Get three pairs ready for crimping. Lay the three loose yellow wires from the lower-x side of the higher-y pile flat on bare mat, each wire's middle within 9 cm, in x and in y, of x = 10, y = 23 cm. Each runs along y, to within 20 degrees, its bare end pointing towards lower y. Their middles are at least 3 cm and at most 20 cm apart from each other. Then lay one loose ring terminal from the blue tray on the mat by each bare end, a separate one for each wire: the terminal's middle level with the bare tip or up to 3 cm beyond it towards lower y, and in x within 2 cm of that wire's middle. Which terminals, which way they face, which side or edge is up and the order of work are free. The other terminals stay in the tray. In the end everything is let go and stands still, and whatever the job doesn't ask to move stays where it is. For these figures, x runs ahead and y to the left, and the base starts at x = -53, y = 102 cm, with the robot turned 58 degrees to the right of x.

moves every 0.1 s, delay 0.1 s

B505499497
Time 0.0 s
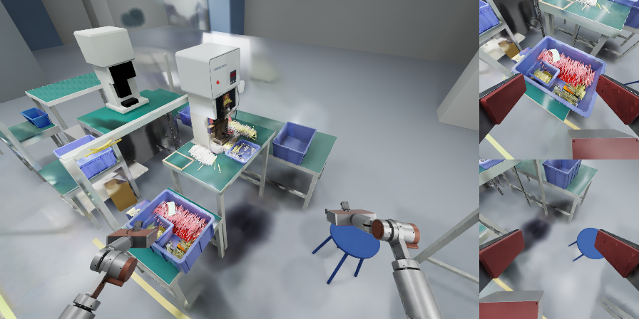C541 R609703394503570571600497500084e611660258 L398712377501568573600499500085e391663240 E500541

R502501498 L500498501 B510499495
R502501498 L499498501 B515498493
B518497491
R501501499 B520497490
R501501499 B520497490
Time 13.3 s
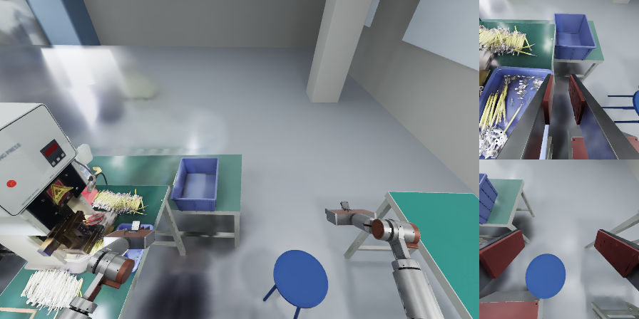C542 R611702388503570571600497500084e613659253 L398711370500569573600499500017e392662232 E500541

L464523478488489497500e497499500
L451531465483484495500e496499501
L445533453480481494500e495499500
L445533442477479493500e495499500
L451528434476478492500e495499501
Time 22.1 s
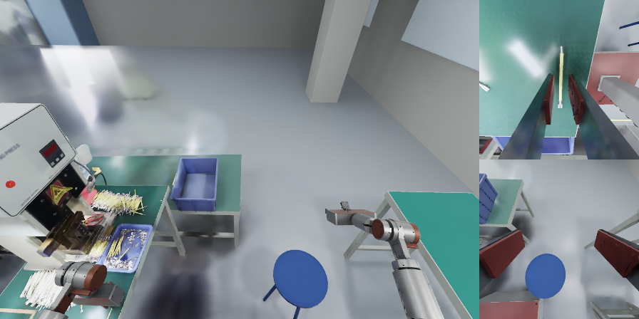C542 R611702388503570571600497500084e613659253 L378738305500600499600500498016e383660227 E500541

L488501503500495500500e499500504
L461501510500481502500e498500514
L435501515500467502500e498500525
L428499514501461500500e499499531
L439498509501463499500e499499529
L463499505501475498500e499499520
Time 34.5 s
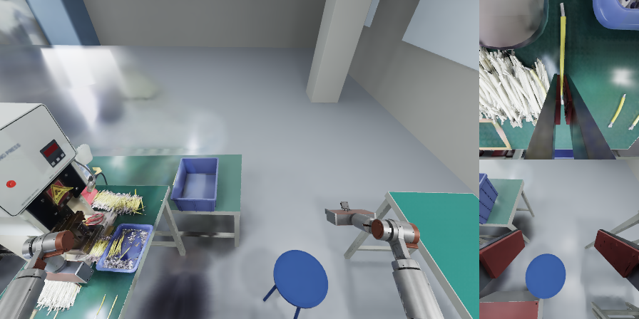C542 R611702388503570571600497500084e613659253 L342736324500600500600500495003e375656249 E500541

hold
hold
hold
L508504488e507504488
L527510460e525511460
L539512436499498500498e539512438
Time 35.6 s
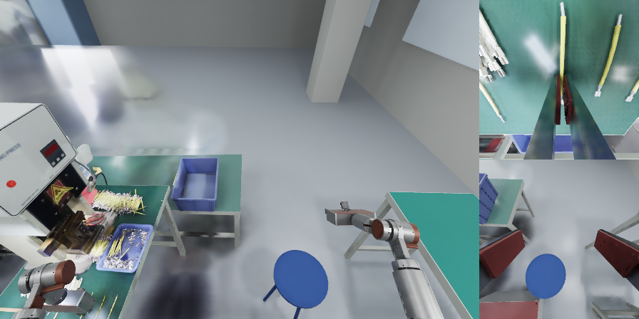C542 R611702388503570571600497500084e613659253 L355740301500600498600500496003e388660228 E500541

hold
L500500500500500500514
L500500500500500500512
L500500500500500500505
hold
hold
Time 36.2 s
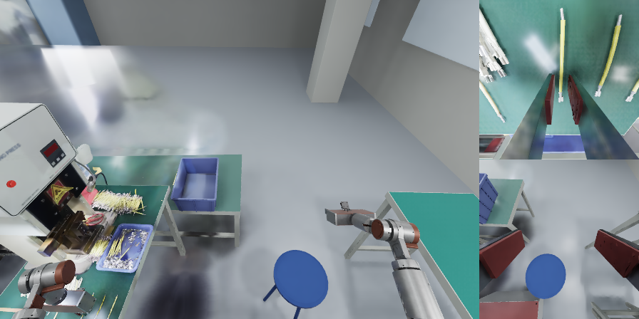C542 R611702388503570571600497500084e613659253 L355740301500600498600500496015e388660228 E500541

hold
L500494499
L500488499
L500486499
L500486498
L500487498
L501487498
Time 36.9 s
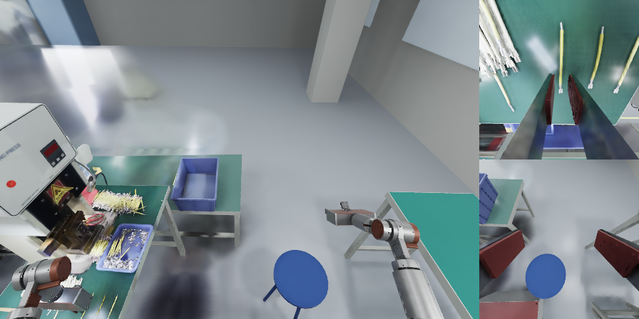C542 R611702388503570571600497500084e613659253 L355733302500600499600500496015e388660228 E500541

L501486498
L500486499
L500491499
L500497500
hold
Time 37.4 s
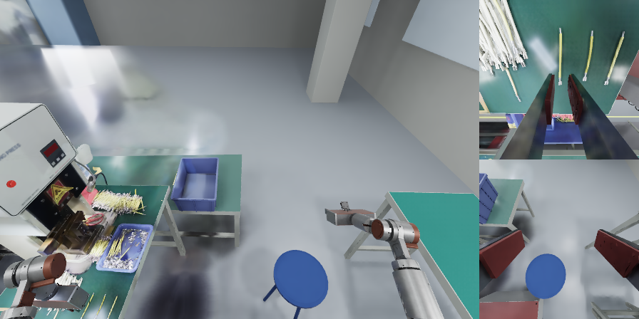C542 R611702388503570571600497500084e613659253 L355727301500600499600500496015e388660229 E500541

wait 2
L501502504500499500500e501500504
L502506518500496499500e501501517
L504510537501493499500e502501535
L506511555501491499500e503499550
L509510566500491499500e503495562
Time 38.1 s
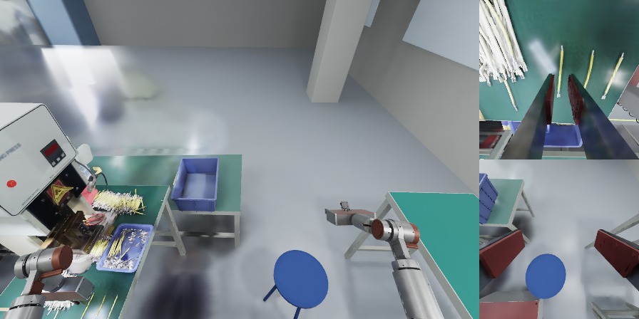C542 R611702388503570571600497500085e613659253 L356732317501600498600499508015e388659245 E500541

L511505574500490499500e503489569
L512499576501490500500e503484570
L512493574501491501500e503479568
L511489568500492501500e503475563
L509486558500494501500e502475553
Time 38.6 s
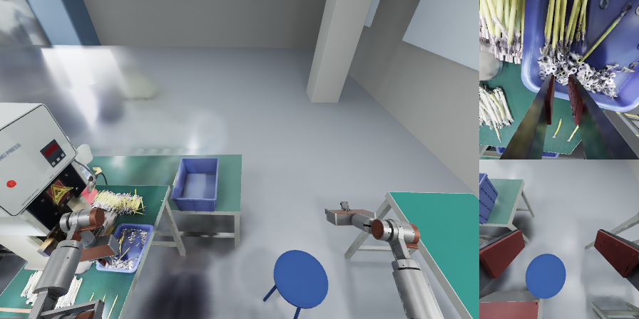C542 R611702388503570571600497500084e613659252 L362732350501600498597500524015e390653272 E500541

L507487543501496501500e502479539
L505491525e502487522
L502496510e501495509
L500499503
hold
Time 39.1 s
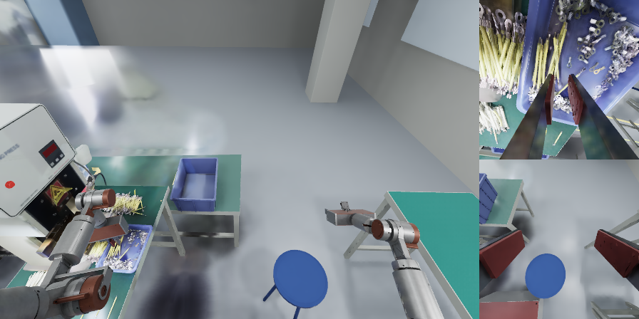C542 R611702388503570571600497500084e613659253 L364728362500600499596500528015e390645287 E500541

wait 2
L502506503e500498504
L504520509500502500500e497493510
L505529512500504500500e495489515
L505523509500503500500e496490513
L501509505e498495507
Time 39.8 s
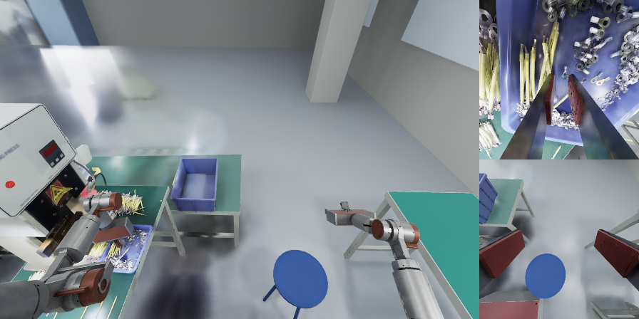C542 R611702388503570571600497500084e613659253 L366738365500600499597500524015e389643290 E500541

L500501502
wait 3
L502502499
L505504498
L503505499
L499505501
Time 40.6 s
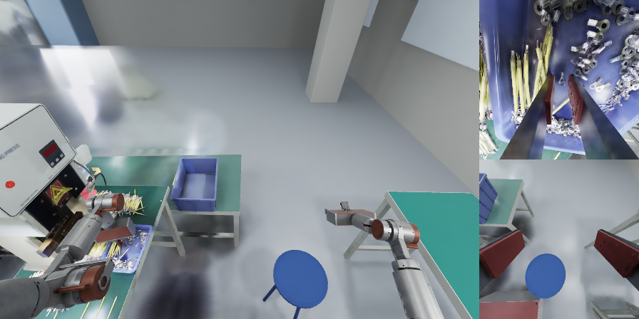C542 R611702388503570571600497500084e613659253 L366739366500600500597500524015e389643291 E500541

L499504500
L501504498
L501503498500500500490
L501501500500500500490
hold
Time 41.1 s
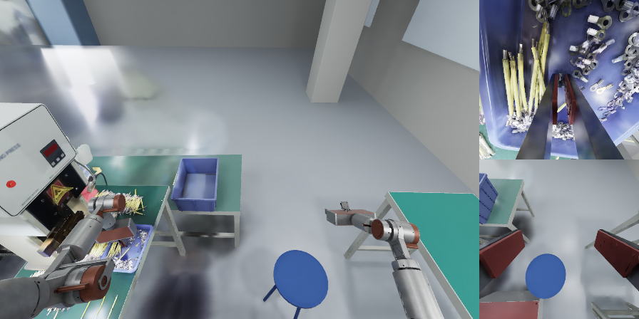C542 R611702388503570571600497500084e613659253 L367740366500600500597500524003e390642291 E500541

hold
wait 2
L500494500
L500488500
L500486500
L500486500
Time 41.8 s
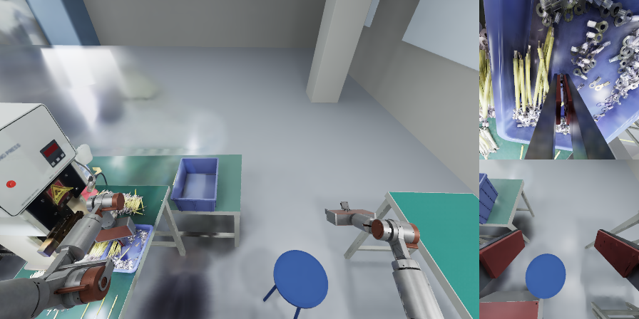C542 R611702388503570571600497500084e613659253 L366736366500600500597500524003e390643290 E500541

L500486499
L500488499
L501494500
hold
hold
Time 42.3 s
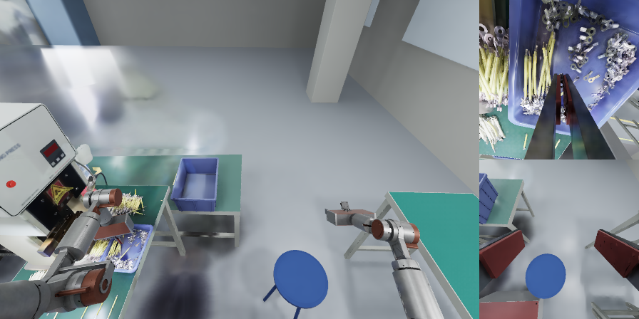C542 R611702388503570571600497500084e613659253 L366732366500600499597500524003e391644288 E500541

hold
L500500497e500502497
L502502490e502508489
L505504480500501501500e504514479
L508504470e505520468
L510504462499502501500e505522460
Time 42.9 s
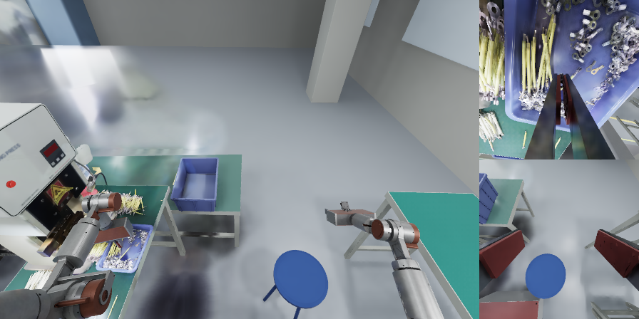C542 R611702388503570571600497500084e613659253 L368732357499600500597501523003e392650277 E500541

L513503455499503501500e506522454
L515500450e508522448
L516498447500502499500e508519446
L516495447e507515447
L516493450499502499500e507511451
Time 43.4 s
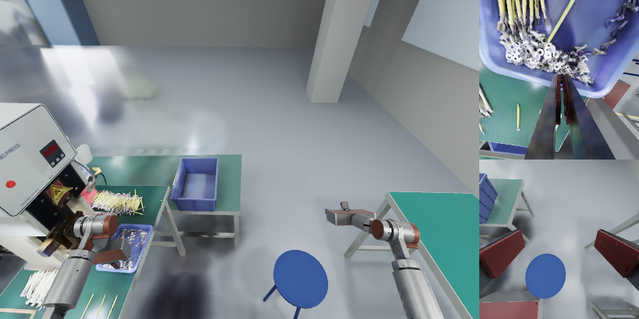C542 R611702388503570571600497500084e613659253 L376730331499600500598501519003e395659255 E500541

L514492457e506507459
L510493467e504504468
L506496479e503502480
L502499491e501501491
hold
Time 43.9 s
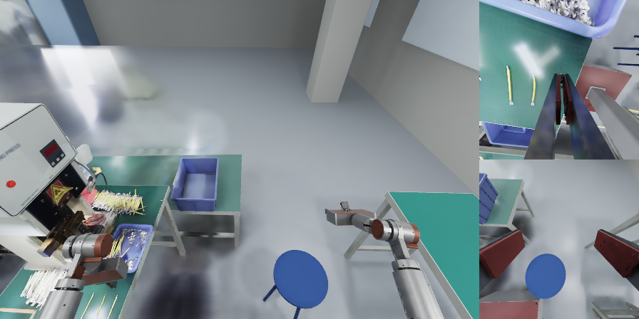C542 R611702388503570571600497500084e613659253 L380728320499600499598501518003e397661242 E500541

hold
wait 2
L499514501e498500498
L498539500e497500496
L498543498e497500495
L499521497e499500497
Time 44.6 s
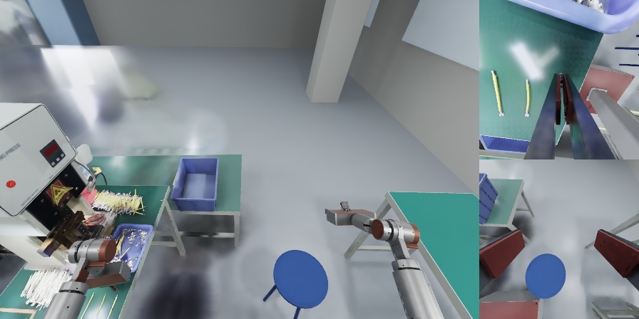C542 R611702388503570571600497500084e613659253 L380740319499600499598501518003e397661241 E500541

L499504499
hold
hold
hold
L500500500500501499510
L500500500500501499510
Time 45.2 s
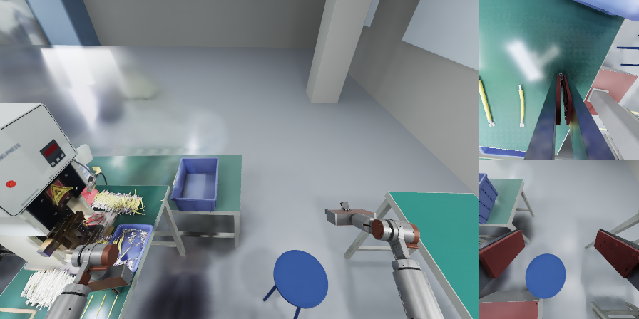C542 R611702388503570571600497500084e613659253 L380741319500600499598500517010e396661240 E500541

L500500500500500500505
hold
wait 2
L500495500
L501489501
L501486501
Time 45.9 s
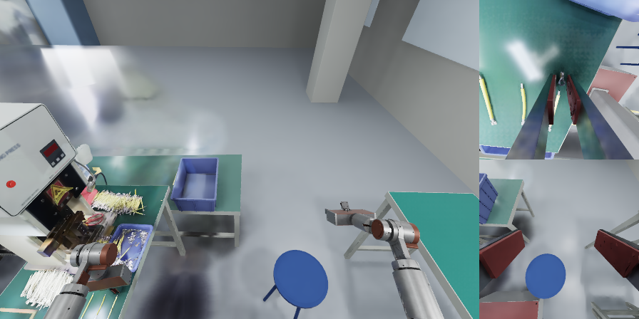C542 R611702388503570571600497500084e613659253 L379738319500600499598500517012e396661240 E500541

L501486501
L501486501
L501486502
L501487501
L501493500
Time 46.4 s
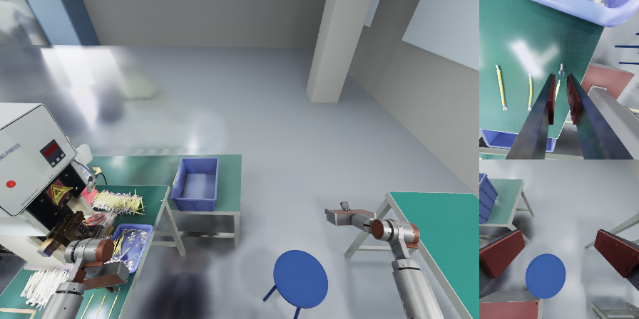C542 R611702388503570571600497500084e613659253 L380732318500600498598500518012e396661241 E500541

hold
hold
hold
L499501506500501500500e500500505
L496504521500506501500e500498520
L493505539500511501500e499495538
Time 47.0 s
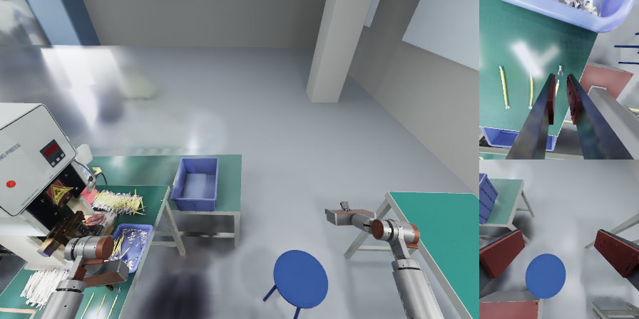C542 R611702388503570571600497500084e613659253 L379732324499600498599501511012e396660250 E500541

L491502555501514501500e498490554
L489498565501517500500e498484563
L490494567500518500500e498478567
L493490564500517500500e498474564
L495487555501516499500e498473555
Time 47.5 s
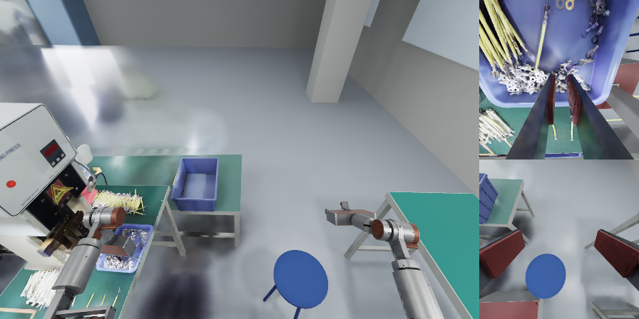C542 R611702388503570571600497500084e613659252 L375731356499600498598500478012e396652275 E500541

L497487543501513499500e499477542
L499491526500507499500e499484526
L500496511e499493510
L500499502
hold
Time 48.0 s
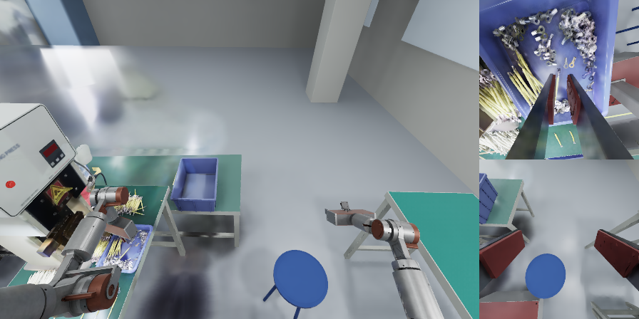C542 R611702388503570571600497500084e613659253 L374728365500600499595499470012e395645289 E500541

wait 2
L503507505500501500500e500498503
L508522512500503500500e499492512
L511531515500504500500e499488518
L509524512e499489515
L504509506e499496506
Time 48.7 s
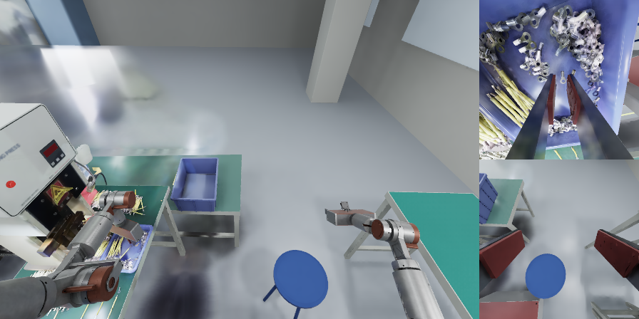C542 R611702388503570571600497500084e613659253 L378739369500600498594499466012e395642292 E500541

L500501502
hold
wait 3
L500501501
L500502502
L500504500
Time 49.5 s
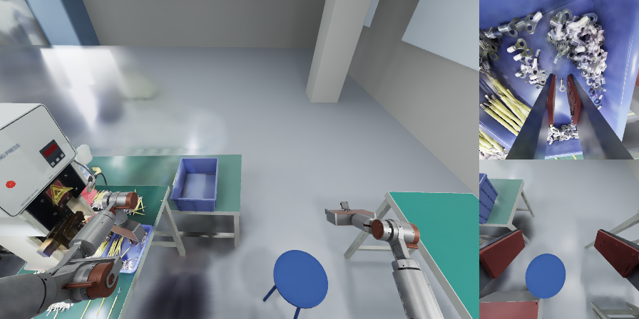C542 R611702388503570571600497500084e613659253 L378740370500600498594499466012e394641294 E500541

L501506498
L500504500
L499500503
L500499504501501500493
L500500502501501500493
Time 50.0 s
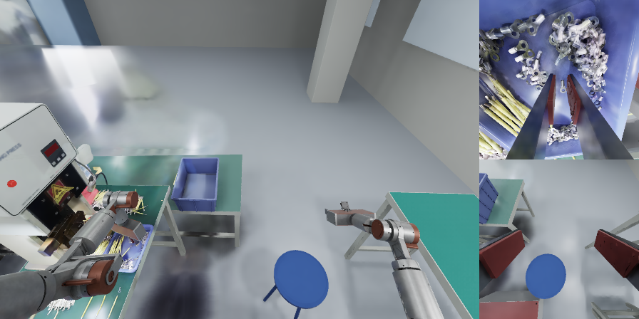C542 R611702388503570571600497500084e613659253 L378739371501600499594499467007e394640295 E500541

hold
hold
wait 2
L501494499
L501488499
L502486498
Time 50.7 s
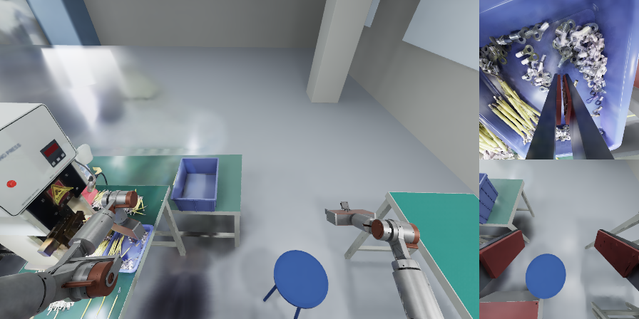C542 R611702388503570571600497500084e613659253 L378736371500600500594500466002e394641294 E500541

L502486498
L501488498
L501493499
hold
hold
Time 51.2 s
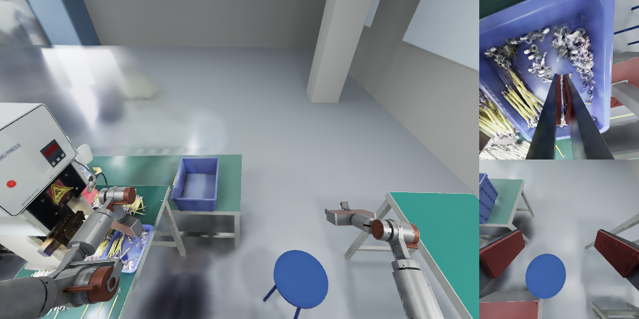C542 R611702388503570571600497500084e613659253 L378732371500600500594500466002e395642292 E500541

hold
hold
L500503501500500500511
L499505501500500500511
L500505501
L500504501
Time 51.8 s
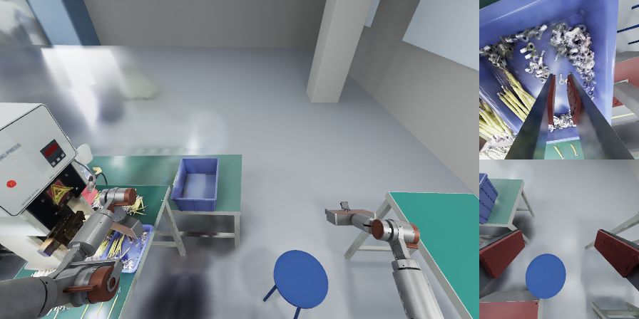C542 R611702388503570571600497500084e613659253 L378735370500600499594499465013e395642292 E500541

L500504501
L500504501
L500503501
L500503501
L500503501
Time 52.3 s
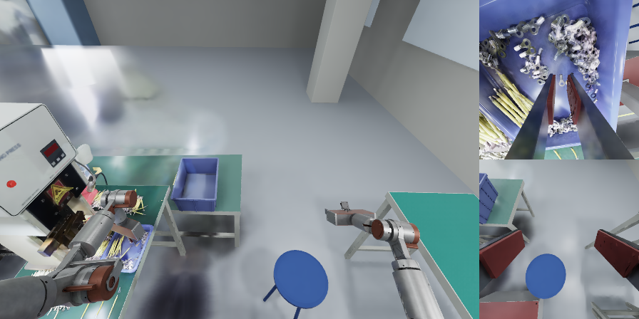C542 R611702388503570571600497500084e613659253 L378737369500600499594499465013e395642293 E500541

L500502501
L500502501
L500502500
L500502500
L500502501
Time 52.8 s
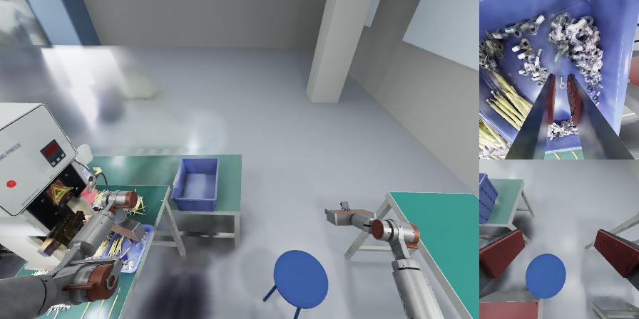C542 R611702388503570571600497500084e613659253 L378738370500600499594499465013e394642293 E500541

L500503501
L500502501
L500502501
L500502501
L501502501
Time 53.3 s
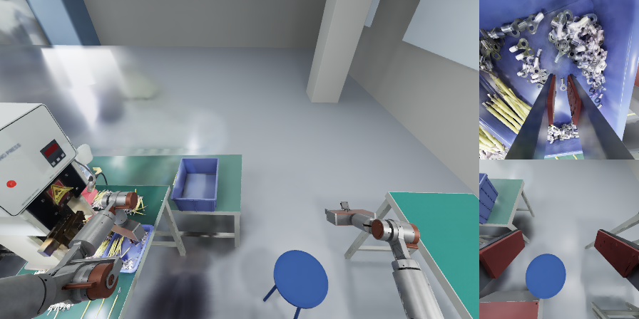C542 R611702388503570571600497500084e613659253 L378739370500600499594499465013e394641294 E500541

hold
hold
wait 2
L502501501
L505503501
L502503501
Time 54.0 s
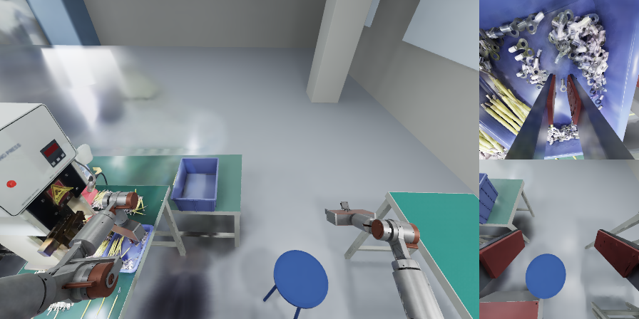C542 R611702388503570571600497500084e613659253 L378739370500600498594499466013e394641294 E500541

L498503500
L499504499
L501505498
L501503499500501500492
L500502500500501500493
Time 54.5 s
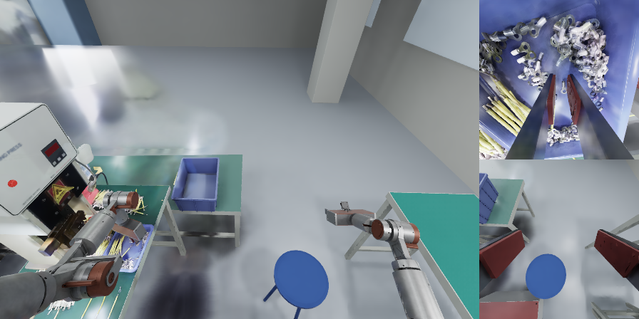C542 R611702388503570571600497500084e613659253 L378740371500600500594500466004e394641295 E500541

L501502499
hold
hold
hold
L501494500
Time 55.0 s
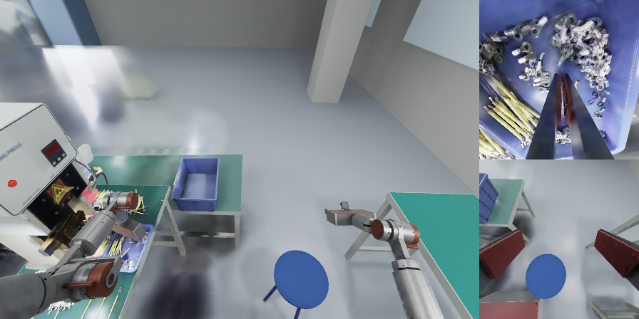C542 R611702388503570571600497500084e613659253 L378739371500600500594500465002e394641294 E500541

L501488500
L501486500
L501486500
L501486500
L501489500
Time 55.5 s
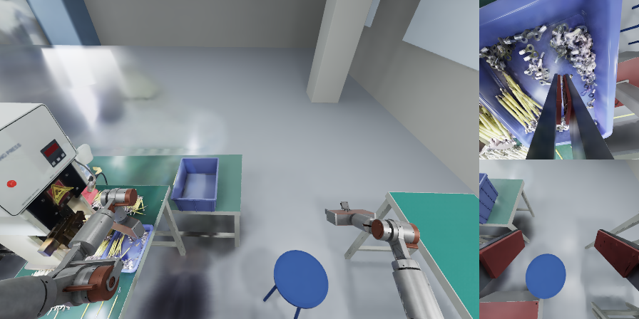C542 R611702388503570571600497500084e613659253 L379733371500600499594500465002e395642293 E500541

L500495501
hold
hold
hold
L501500500500500501507
L501500500500500500507
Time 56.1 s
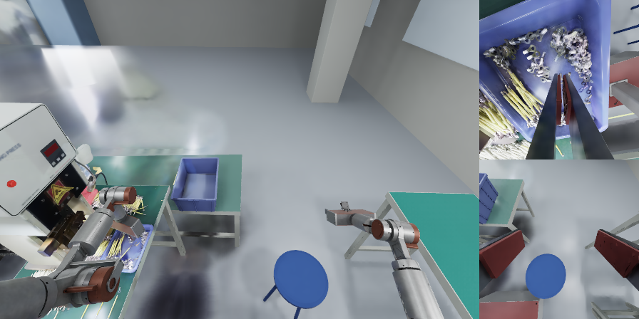C542 R611702388503570571600497500084e613659253 L379732371500600499594500465006e395642292 E500541

hold
hold
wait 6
L498508499500497500500e500500500
L494522495500493500500e498500500
L494525494500493500500e497500499
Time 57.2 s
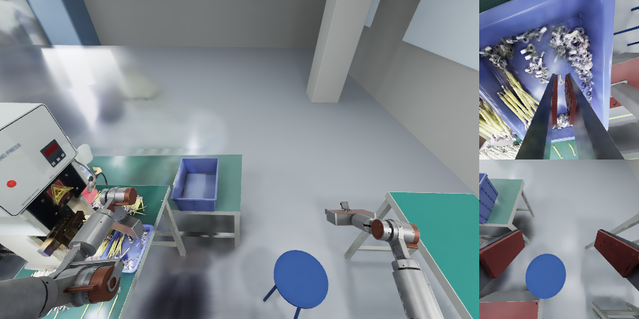C542 R611702388503570571600497500084e613659253 L378737369500600500596499471008e395642292 E500541

L497513497500496501500e499500500
L500503499
hold
hold
hold
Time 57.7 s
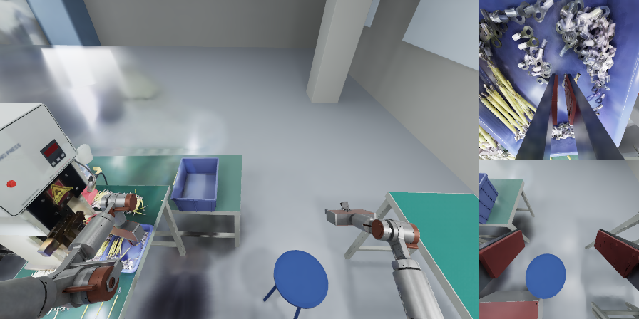C542 R611702388503570571600497500084e613659253 L377739368500600499596500474008e395643292 E500541

hold
L501499501
L502499502
L502499502
L502499502
L502500502
L503500502
L503499502
L501499501
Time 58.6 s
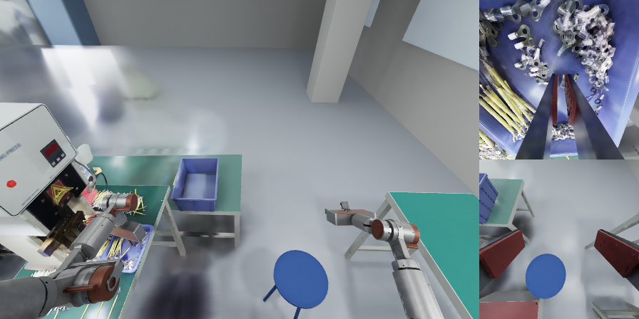C542 R611702388503570571600497500084e613659253 L378740368499600499596500474008e395642292 E500541

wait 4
L501500501
L502501502
L502501503
L502501502
L501501502
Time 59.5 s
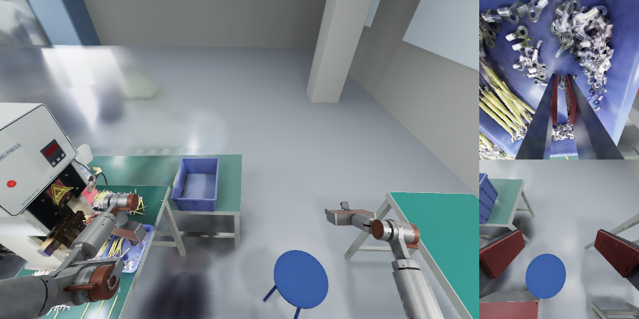C542 R611702388503570571600497500084e613659253 L378740369499600499597500474008e395642293 E500541

L501502501
hold
hold
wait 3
L500501502
L501502502
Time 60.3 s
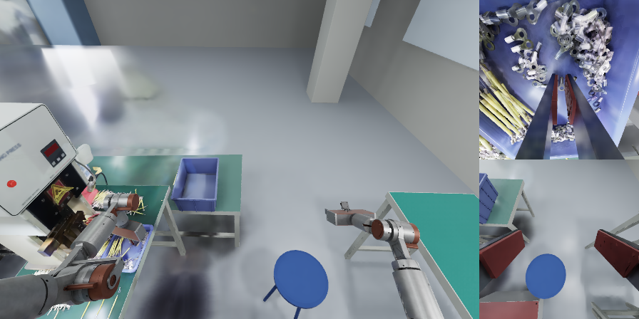C542 R611702388503570571600497500084e613659253 L378740369499600498596500474008e395641293 E500541

L501502502
L500502502
L500501503
L500501502
L500500502
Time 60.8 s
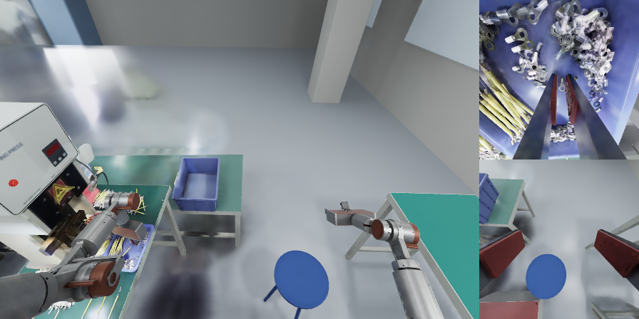C542 R611702388502570571600497500084e613659253 L379740369500600498596500473009e395641294 E500541

L501500502
L501500502
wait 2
B501500495
L499500501 B501500495
L499500500
